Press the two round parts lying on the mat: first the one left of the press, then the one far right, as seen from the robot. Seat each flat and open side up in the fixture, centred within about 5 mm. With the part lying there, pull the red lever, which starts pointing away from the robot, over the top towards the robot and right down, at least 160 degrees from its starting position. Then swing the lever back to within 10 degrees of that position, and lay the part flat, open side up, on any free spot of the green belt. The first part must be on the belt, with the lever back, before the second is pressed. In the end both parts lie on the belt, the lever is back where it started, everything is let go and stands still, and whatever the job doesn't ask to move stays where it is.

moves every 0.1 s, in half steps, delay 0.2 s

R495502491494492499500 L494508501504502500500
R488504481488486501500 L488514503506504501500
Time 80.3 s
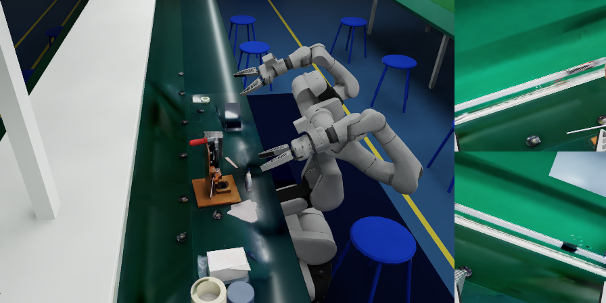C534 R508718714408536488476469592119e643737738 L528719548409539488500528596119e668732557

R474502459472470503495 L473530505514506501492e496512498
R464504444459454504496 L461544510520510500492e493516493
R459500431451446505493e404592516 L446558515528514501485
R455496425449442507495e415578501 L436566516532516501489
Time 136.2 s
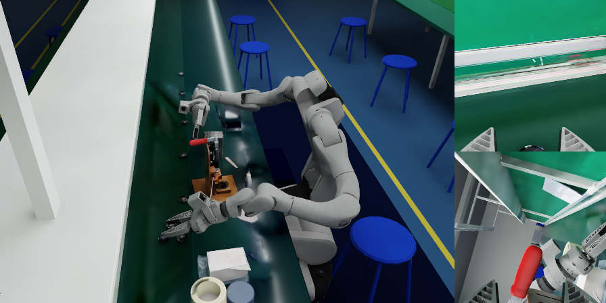C534 R464729617497493400473596494055e531760728 L443779529415551509511500599055e600732510

L527492507
L514498505
L506502505
L502502504
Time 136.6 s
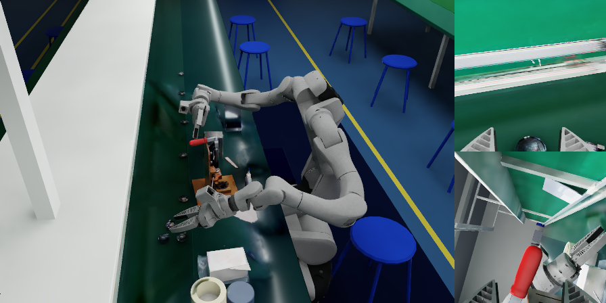C534 R464729617497493400473596494055e531760728 L450774528415552509511500599055e606732511

L502502504
L502500504
L502500504
hold
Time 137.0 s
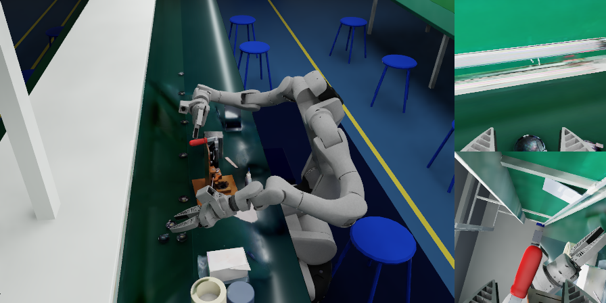C534 R464729617497493400473596494055e531760728 L450774528415553510511500599055e606732511

hold
hold
hold
hold
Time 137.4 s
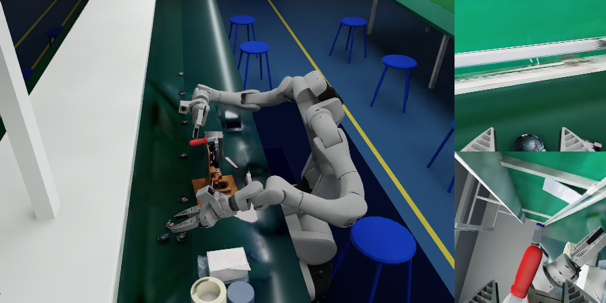C534 R464729617497493400473596494055e531760728 L450774529416553510512500599055e606732511

hold
hold
hold
hold
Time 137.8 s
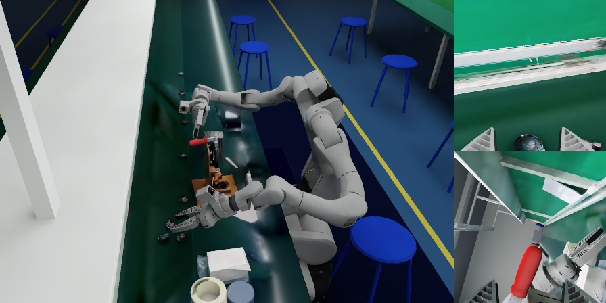C534 R464729617497493400473596494055e531760728 L450774529416553510512500599055e606732511

done
